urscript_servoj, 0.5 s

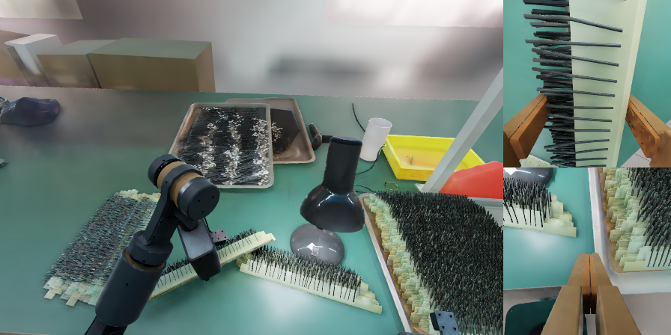R joints 131 -102 32 140 -42 -131 -149, 397 -297 88, 61 -8 -79, -12 -99 1, 0. L joints -144 -125 130 -95 10 131 19, 544 97 69, 7 -8 -99, -89 -46 -2, 48. Base. Camera 266 0 573, 77 -1 -64, 0 -100 1
servoj([2.2835, -1.7816, 0.5567, 2.4357, -0.7321, -2.2899, -2.5974]) # right
rq_move(255) # right
servoj([-2.5158, -2.1837, 2.2638, -1.6590, 0.1673, 2.2800, 0.3294]) # left
rq_move(84) # left
set_base([0.000, 0.000, 0.0000])

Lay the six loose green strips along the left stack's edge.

servoj([-2.5507, -2.1772, 2.0880, -1.6240, 0.3013, 2.2057, 0.0628]) # left
rq_move(106) # left
